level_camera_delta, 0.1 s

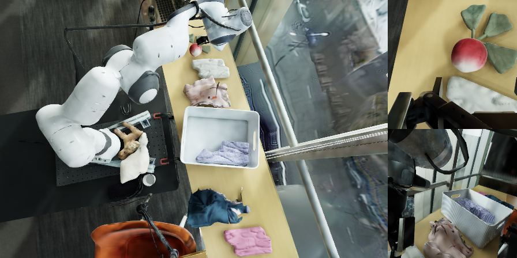R 62 906 672, -40 86 31, 87 26 41, 89. Camera 1075, 0 98 20, 100 0 0

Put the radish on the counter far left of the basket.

done
